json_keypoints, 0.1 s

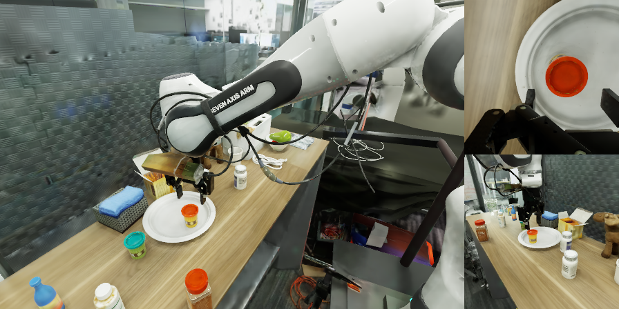R 628 13 91, 0 -1 -100, 99 10 0, 67. Camera 301 429 530, 37 -79 -49, -90 -43 0
{"arm": {"points": [628.3, 13.6, 210.6, 585.2, 8.5, 90.6, 671.6, 17.5, 90.6]}}

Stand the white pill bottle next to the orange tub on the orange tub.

{"arm": {"points": [617.0, -27.9, 225.3, 573.8, -32.8, 105.3, 660.3, -22.8, 105.4]}}
